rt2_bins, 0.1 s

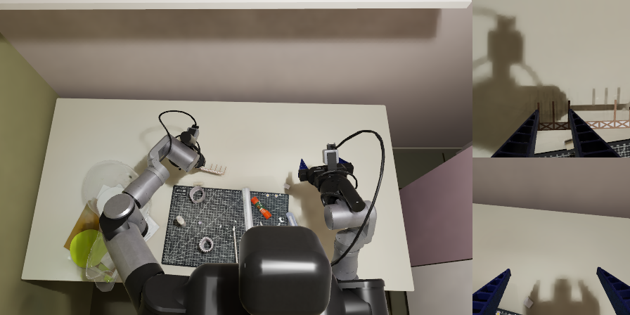R 442 -210 245, 81 13 -56, 15 -99 -2, 103. L 502 227 51, 28 -6 -96, -25 -97 -1, 38. Camera 41 49 1354, 34 1 -94, 0 -100 -1

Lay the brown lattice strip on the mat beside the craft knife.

0 128 128 128 128 128 128 0 121 120 128 130 130 114 174
